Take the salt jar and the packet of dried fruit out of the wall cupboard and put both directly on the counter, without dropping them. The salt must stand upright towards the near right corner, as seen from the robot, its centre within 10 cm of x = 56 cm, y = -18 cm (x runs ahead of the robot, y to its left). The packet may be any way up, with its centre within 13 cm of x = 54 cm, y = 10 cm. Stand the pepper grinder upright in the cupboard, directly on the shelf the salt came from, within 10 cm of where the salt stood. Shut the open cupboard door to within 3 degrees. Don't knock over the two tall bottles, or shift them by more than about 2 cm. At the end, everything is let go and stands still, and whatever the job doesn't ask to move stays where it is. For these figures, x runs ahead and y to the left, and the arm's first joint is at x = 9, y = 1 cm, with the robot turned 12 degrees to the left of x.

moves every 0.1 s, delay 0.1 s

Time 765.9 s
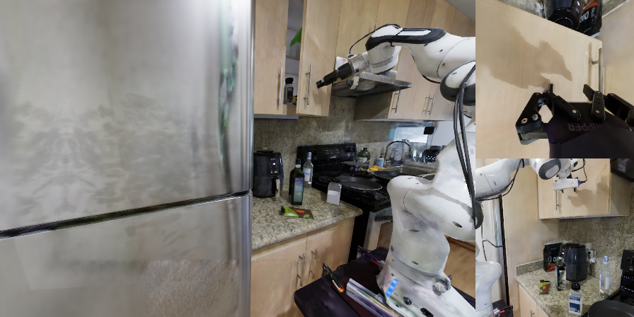C511 R616438492423539550447503415076e665476356

R481492536497516503500
R487495533497513503500
R491500529497509502500
R497504521497506502500
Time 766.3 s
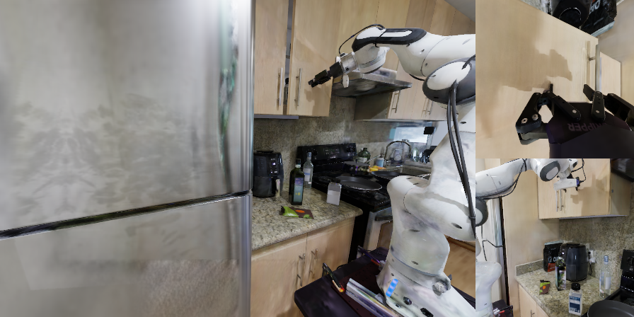C511 R609434499429539558438503422076e657474359

R502505515497504502500
R510495496497503503500
R516484481497503503500
R521476466496502503500
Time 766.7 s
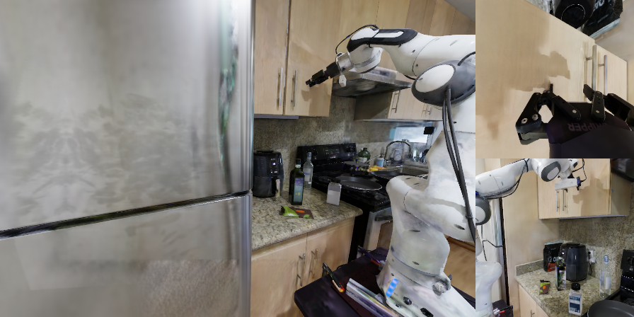C511 R608432501430539560436504423076e654474361

R524472455495502502500
R521484464495501501500
R516497477495501501500
R510509491494501501500
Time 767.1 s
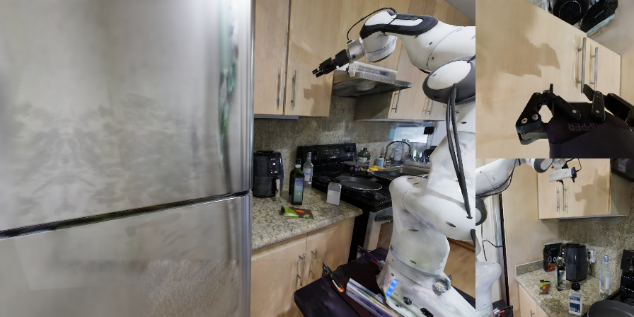C511 R613421491430536561435504424076e656474357

R505516498494501500500
R503517500494501500500
R504516501494502500500
R503514500495501500500
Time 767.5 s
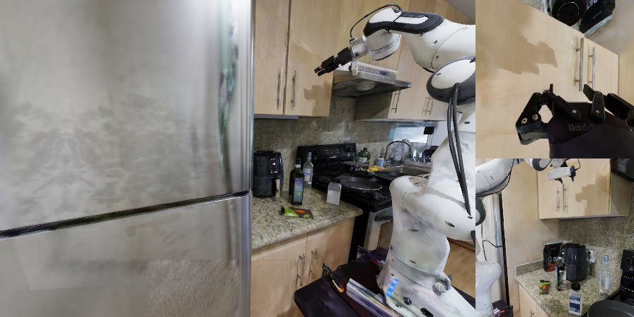C511 R614421490430537561435503424076e658474357

R503509499497500500500
R502504498
R502501497
R501499498
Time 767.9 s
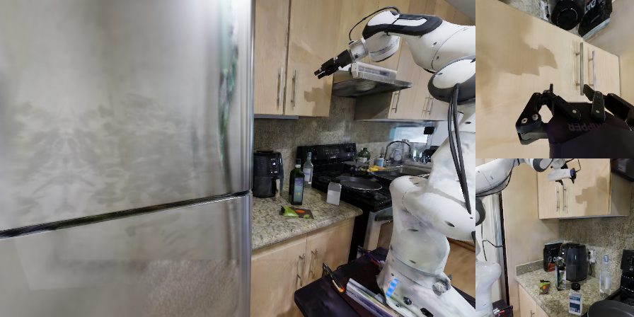C511 R615425490431540560434500424076e658474356

hold
hold
R498500501
R498500501
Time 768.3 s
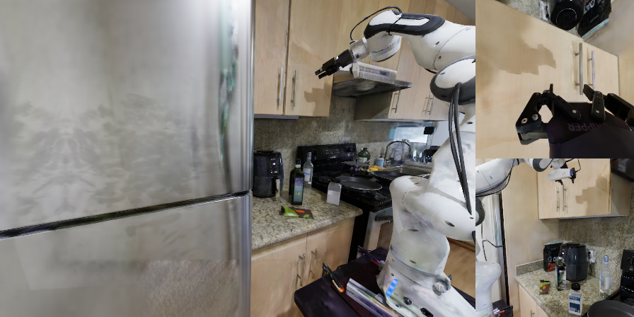C511 R615424489430540560435500424076e659474356

hold
hold
hold
hold
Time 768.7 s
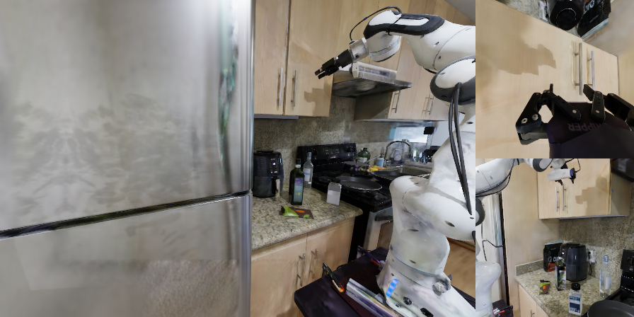C511 R615425489430540560435500424076e659474356

hold
hold
hold
hold
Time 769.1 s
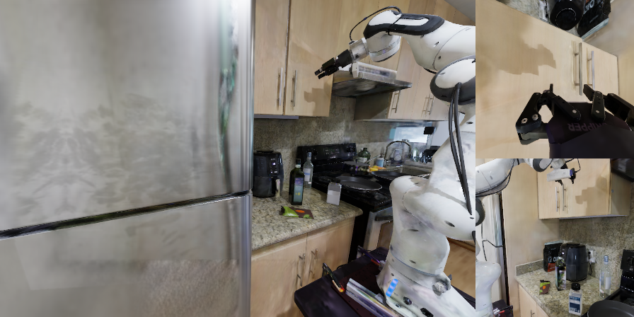C511 R615425489430540559435500424076e659474356

hold
hold
hold
hold
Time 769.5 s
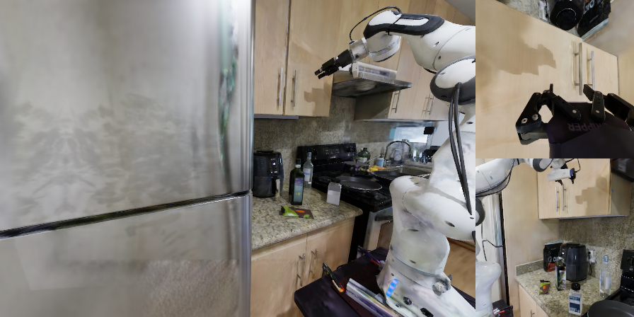C511 R615425489430540559435500424076e659474356

hold
hold
hold
hold
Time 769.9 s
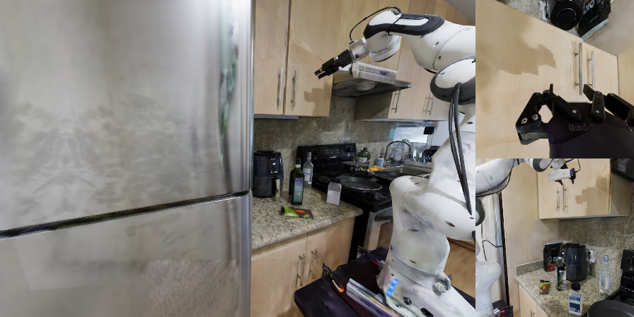C511 R615425489430540559435500424076e659474356

done
